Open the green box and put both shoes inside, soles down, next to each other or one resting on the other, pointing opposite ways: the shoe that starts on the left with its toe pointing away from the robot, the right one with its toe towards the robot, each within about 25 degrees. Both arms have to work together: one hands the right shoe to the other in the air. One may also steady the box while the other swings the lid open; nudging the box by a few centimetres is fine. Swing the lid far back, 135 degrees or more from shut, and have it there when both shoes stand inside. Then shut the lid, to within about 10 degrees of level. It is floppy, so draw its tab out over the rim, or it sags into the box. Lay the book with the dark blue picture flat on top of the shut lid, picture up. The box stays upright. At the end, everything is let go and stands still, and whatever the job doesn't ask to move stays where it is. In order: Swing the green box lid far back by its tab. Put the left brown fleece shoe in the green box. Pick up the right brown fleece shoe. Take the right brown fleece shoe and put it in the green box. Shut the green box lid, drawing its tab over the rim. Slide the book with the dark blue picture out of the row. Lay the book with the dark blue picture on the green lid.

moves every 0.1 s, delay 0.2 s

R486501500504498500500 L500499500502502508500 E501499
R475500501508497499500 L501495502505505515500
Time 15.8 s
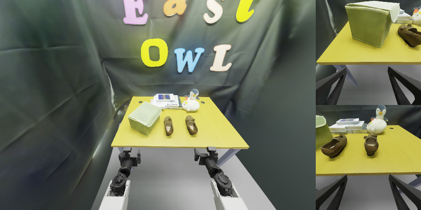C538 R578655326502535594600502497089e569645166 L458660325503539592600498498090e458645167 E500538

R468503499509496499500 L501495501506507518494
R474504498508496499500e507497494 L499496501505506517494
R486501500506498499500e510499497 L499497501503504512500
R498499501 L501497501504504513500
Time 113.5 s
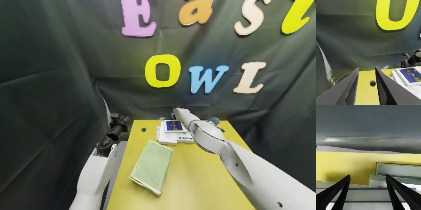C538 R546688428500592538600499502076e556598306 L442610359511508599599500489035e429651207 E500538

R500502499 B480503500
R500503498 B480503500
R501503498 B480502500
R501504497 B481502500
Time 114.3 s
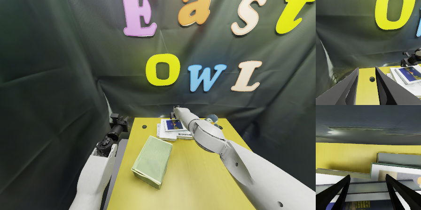C538 R546688427500592539600500502076e556598305 L443612357511508599599500489035e429653205 E500538

R500506495 B480503500
R501507495 B480503500
R500508495 B480503500
R501508495 B481503500
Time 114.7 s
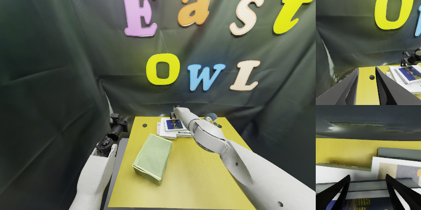C538 R548686430500592539600499501076e556597307 L443611360512508599599500488035e429652208 E500538

R501508494 B481503500
R501508494 B481503500
R501508494 B481503500
R501509493 B480503500
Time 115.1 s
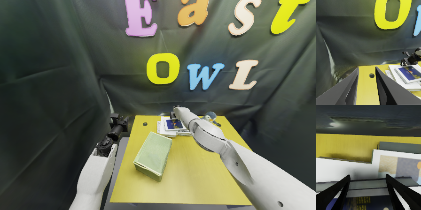C538 R552687428500592540600499501076e560598305 L447612359512508599599500488035e432653207 E500538

R501510493 B480503500
R501510493 B480503500
R501510493 B480503500
R501510493 B480503500
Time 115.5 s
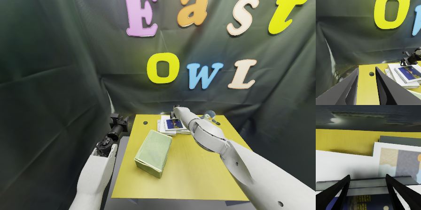C538 R551684429500592540600499501076e559595305 L447609359512508599599500488035e432650207 E500538

R501510493 B481503500
R501510493 B481503500
R500512491497500500500 B480503500
R502510492 B478503500
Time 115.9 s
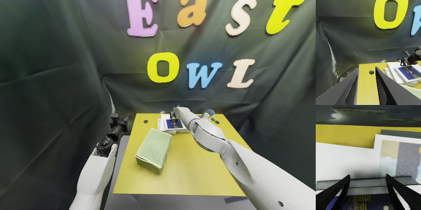C537 R549685432500591540600500501076e558597308 L445611361512508599599500488035e431652209 E500538

R501510492 B480503500
R501511492 B480503500
R501511492 B486502500
R501511492 B491502500
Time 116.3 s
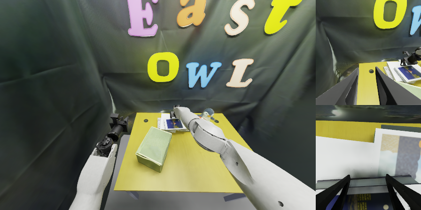C537 R545687428500591540600500501076e554599304 L441613357512508599599500488035e426654205 E500538

R501511492 B495502500
R501512491497500500500
R501512491
R501512491
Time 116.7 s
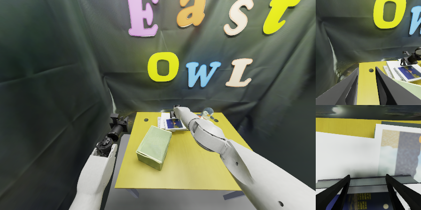C538 R546686429499591541600500502076e556598306 L443612358511508599599500489035e430653205 E500538

R500496494
R500480496
R500466500
R499452509e557505501 L500498498e500499500
R498441516503500500500e564510503 L502497499e499508504
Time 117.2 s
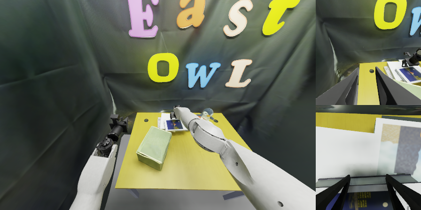C538 R547687426499593536600500502076e557598306 L442614358510508599599500490035e430653205 E500538

R499436519505499501500e561509504 L502502500e499513504
R510452514504500499500e543505503 L500506501
R512467513504501500500e523498502 L499506500
R506482512504501500500
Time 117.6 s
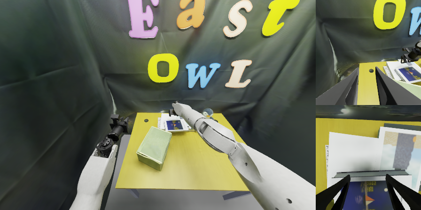C538 R548675425499594534600500501076e571599304 L446613357512508599599500488035e431653204 E500538

R498487510504500500500
R494488509504500500500
R496487509504500500500
R498489509503500500500
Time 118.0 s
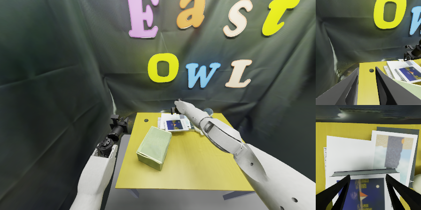C538 R550668426500594534600500501076e575595304 L444610357511508599599500489035e431649204 E500538

R499491507
R501493506
R500495504
R500498502
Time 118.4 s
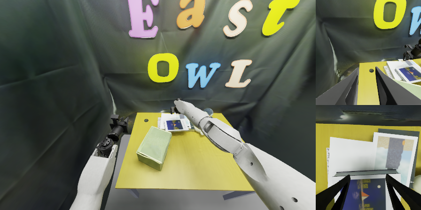C538 R549666427500594535600500501076e575594305 L444610357511508599599500489035e431649204 E500538

hold
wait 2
R506499490505495498500
R512498479510489495500
R520501468513485494500e588527469
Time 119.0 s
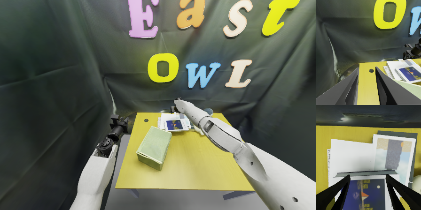C538 R548664428500593537600499502076e577595304 L444610357511508599599500489035e431649204 E500538

R533509460514485491500e593521465
R534507456515483490500e594512463
R530502454517481490500e592504462
R526499452518479490496e588497461
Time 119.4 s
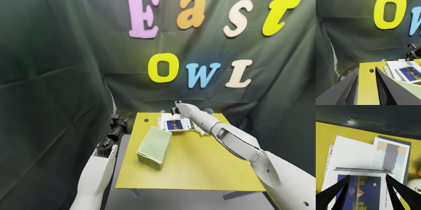C538 R553666422500587549599492514076e597603297 L446614357512508599599500488035e431653204 E500538

R525499450518478490500e585493459
R527499448518478490500e580490458
R529502447517478490500e575488456
R529502447517478490500e569487455
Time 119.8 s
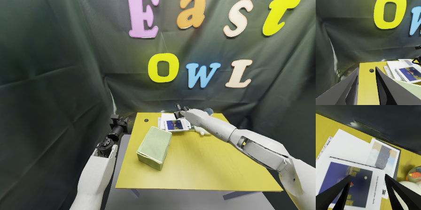C538 R558663413498577563593479529072e618603288 L446614357512508599599500488035e431653204 E500538

R528500450517479490500e562487456
R527499452516480490500e555486457
R526499455515481491500e548486459
R525500459514483492494e541487461
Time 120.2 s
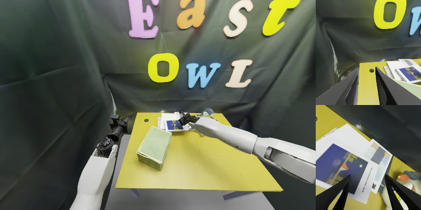C538 R565662399489564576581462544072e637599276 L446614357512508599599500488035e431653204 E500538

R524501464513485493494
R522502468511487493500
R519500470511488493500
R517499471511488494500
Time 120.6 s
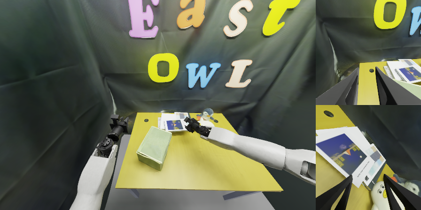C538 R572660384476550584564443552066e651594262 L446614357512508599599500488035e431653204 E500538

R516501471511487494500
R516509476511489492500
R516514481512491492500e508506479
R510521488512492491500e500515486
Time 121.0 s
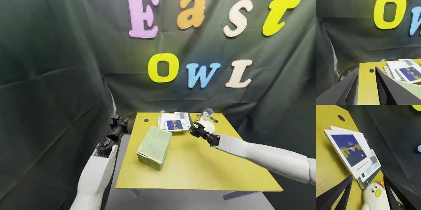C538 R576658374464537585547428551066e659590253 L446614357512508599599500488035e431653204 E500538

R504530490513493491500
R501540493512494490500
R497540497513494491500
R494536501514494491500
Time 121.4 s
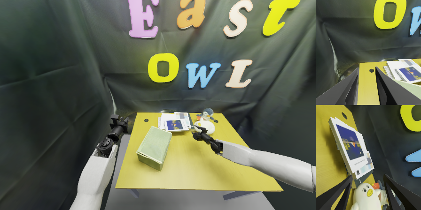C538 R581664370458525587531413539066e659593249 L446614357512508599599500488035e431653204 E500538

R494535502514495491500e480533503
R496524500508497495500e487525498
R497527496507497495500
R497530495508496493500
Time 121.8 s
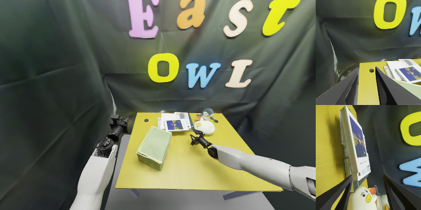C538 R579675371454513588516404523066e653601252 L446614357512508599599500488035e431653204 E500538

R500527499508498494500
R497516500504499497500
R496514499503498498500e491515496
R498512499504498497500e491516496
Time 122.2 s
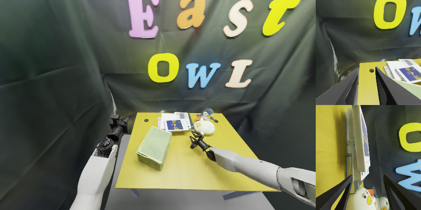C538 R580683371451507587508401513066e648608253 L446614357512508599599500488035e431653204 E500538

R501518497503499497500
R498520494502499497500
R498515497503499498500
R498511499504499498500
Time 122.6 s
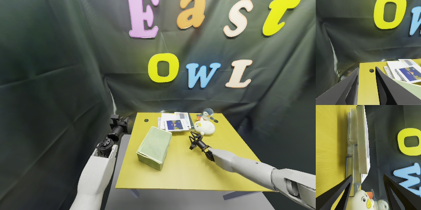C538 R579686371449504586504400507066e645612253 L446614357512508599599500488035e431653204 E500538

R499511500504499497500
R499510499e494512495
R499508497e496510493
R500508495
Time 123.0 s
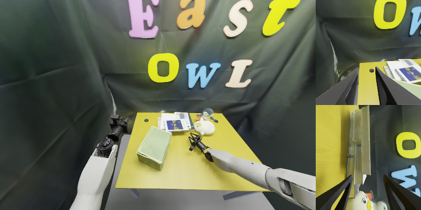C538 R578688372447501585500400501066e643614254 L446614357512508599599500488035e431653204 E500538

R499509494
R500506497
R500504498
R499504498
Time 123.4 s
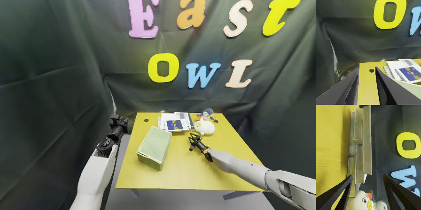C538 R579689372448501585500400501066e642616252 L446614357512508599599500488035e431653204 E500538

R500504498
R500503499
hold
hold
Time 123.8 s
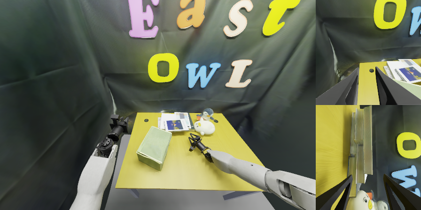C538 R579690371448501585500400501066e642616252 L446614357512508599599500488035e431653204 E500538

hold
R493501510
R487501520
R483500525
R483495527
R487494525e482511510
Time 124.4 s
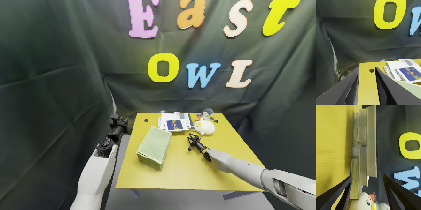C538 R576692374447503585499400503066e639618254 L446614357512508599599500488036e431653204 E500538

R490496521e484511507
R496499510
R495507503
R495505506
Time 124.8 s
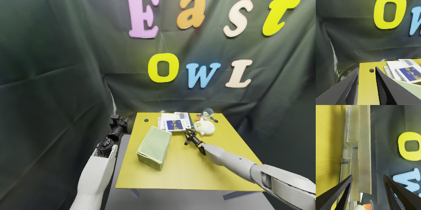C538 R571688384448500585500400500066e632621259 L446614357512508599599500488036e431653204 E500538

R496501510
R495499507
R497497507
R498497509
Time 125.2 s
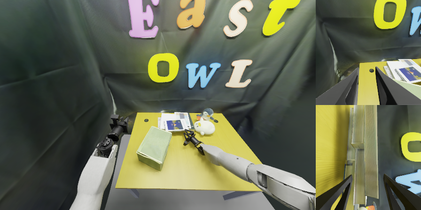C538 R569691385447502585500400502066e630622260 L446614357512508599599500488036e431653204 E500538

R498498510e492507502
R496497510e491507501
R496499507
R497505500500499500460
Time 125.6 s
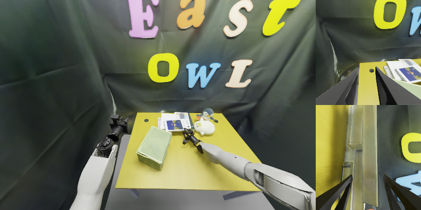C538 R568690389447501585500400501066e628623261 L446614357512508599599500488036e431653204 E500538

R500504499500500500460
R502501500500500500460
R502501500500500500470
R503501501500501500472
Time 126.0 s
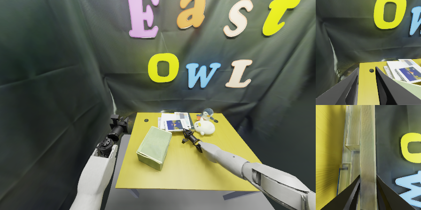C538 R567690389447501585500400501030e626624262 L446614357512508599599500488036e431653204 E500538

R501501501500500500472
R500502500500500500472
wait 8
R501488501
R502475502
R501457502
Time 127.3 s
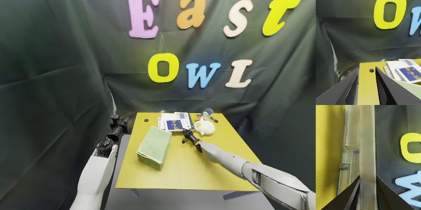C538 R567690389447501585500400501029e627623261 L446614357512508599599500488036e431653204 E500538

R503442504
R503425509505500502490
R502412513507501504490
R501428516508501505490e516486498
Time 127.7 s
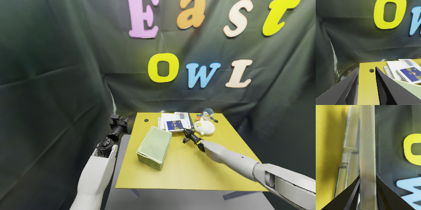C538 R567683386446510584495401509029e636618258 L446614357512508599599500488036e431653204 E500538

R498431512509500504490e513488497
R494436503506499503490
R480450484504496503490
R477455480506496504490
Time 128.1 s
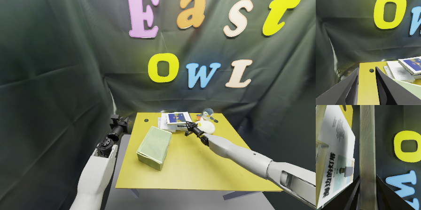C538 R569662389449507585496400506029e643612256 L446614357512508599599500488036e431653204 E500538

R482463486506497504490
R479473483505496504490
R476479478505497503490
R472480473505496504490
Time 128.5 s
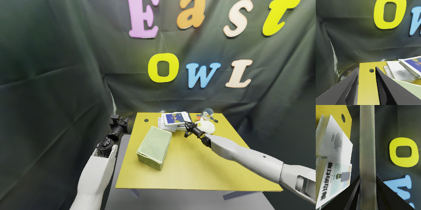C538 R562654381444508583496400506029e648608253 L446614357512508599599500488036e431653204 E500538

R479480482505496504490
R482478484506497504490
R479475482506497504490e501504493
R474475476506496504490e502505491
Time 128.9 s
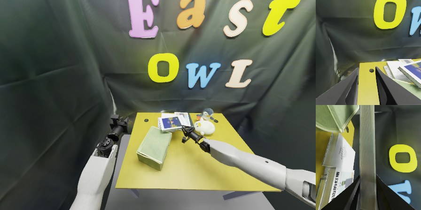C538 R554656371441508580496400507029e650608250 L446614357512508599599500488036e431653204 E500538

R479479483505497504490
R478482482504497504490
R477479480505497504490
R473475475506496504490
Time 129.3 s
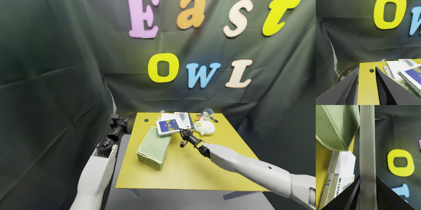C538 R547655362438508578496400507029e650610246 L446614357512508599599500488036e431653204 E500538

R478476482506496504490
R479479482505496504490
R478479481505497504490
R473478475506496504490
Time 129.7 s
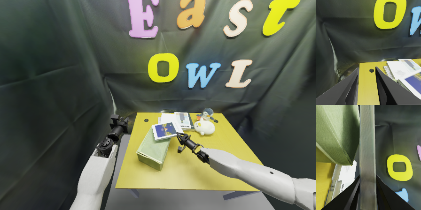C538 R539655352435508575495400507029e651610244 L446614357512508599599500488036e431653204 E500538

R477478481505496505490
R477480481505496505490
R476480479505496504490
R472479475505496504490e495510494
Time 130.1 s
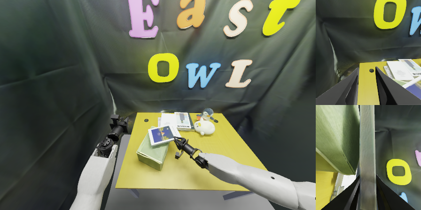C538 R532656343432508573495400507029e651611243 L446614357512508599599500488036e431653204 E500538

R473487476505496505490e493514494
R477494480505497506490
R485492490504498505490
R492492500505499504490
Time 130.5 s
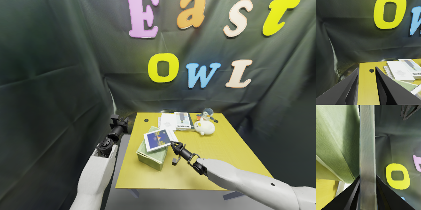C538 R525657334429508570495400506029e649614241 L446614357512508599599500488036e431653204 E500538

R496493506506499504490
R496496505505500504490
R495498502503500504490
R494499500502499503490
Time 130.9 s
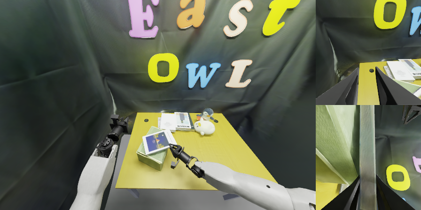C538 R523661332428506569496400504029e647617240 L446614357512508599599500488036e431653204 E500538

R495500500
R496500500
R496502500
R496503500
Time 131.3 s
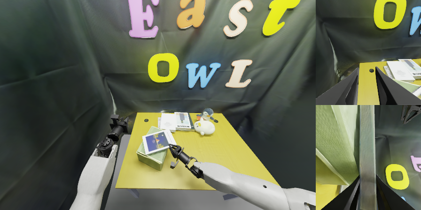C538 R523662333428503570498400502029e646618240 L446614357512508599599500488036e431653204 E500538

R496504500
R496503499
R497501499501499500524
R497500499500499500524
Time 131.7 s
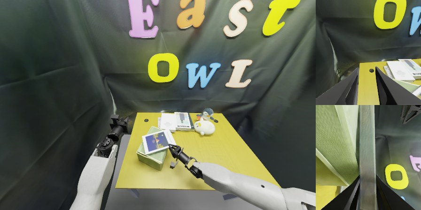C538 R522663333428501570500400501029e645619241 L446614357512508599599500488036e431653204 E500538

R497499499500500500521
R497498499
R497498499
R498499499
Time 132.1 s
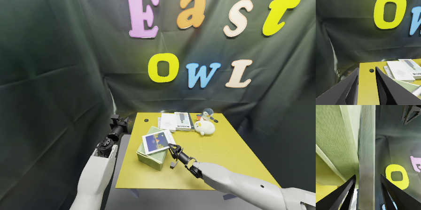C538 R522664333428502569499400501052e645619241 L446614357512508599599500488036e431653204 E500538

hold
hold
hold
hold
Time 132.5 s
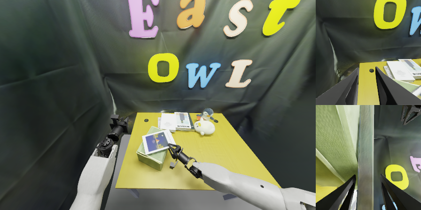C538 R522664333428501569499400501052e645619240 L446614357512508599599500488036e431653204 E500538

hold
R508501493
R516501486
R522502481
R526505480
R529501480500500499513
R528497480500500499513
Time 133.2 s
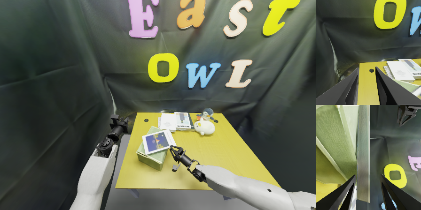C538 R526662328428501569500400501052e649616237 L446614357512508599599500488036e431653204 E500538

R522497486500500499507
R519497490500500499526
R516496491500500500526
R514495491500500500514
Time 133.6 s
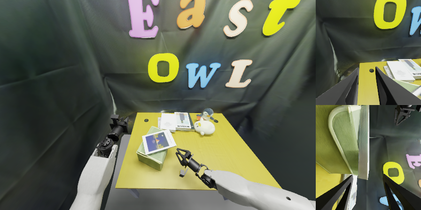C538 R536661322428501570499400501070e656610231 L446614357512508599599500488036e431653204 E500538

R513498492
R511499495
R509499495
R508499495
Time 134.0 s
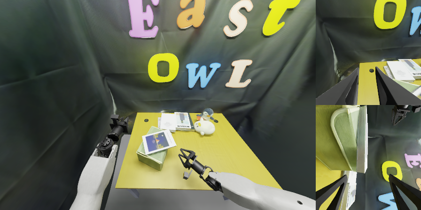C538 R540658319428501569499400500089e659606229 L446614357512508599599500488036e431653204 E500538

R508499495
R508500496
R507500497
R504501497
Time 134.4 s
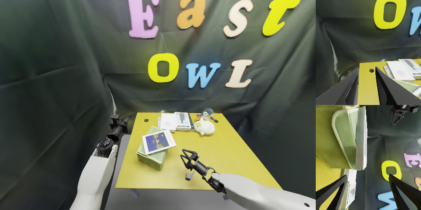C538 R542657317428501569499400500089e661603227 L446614357512508599599500488036e431653204 E500538

R502501498
R501502499
R501502499
R501502499
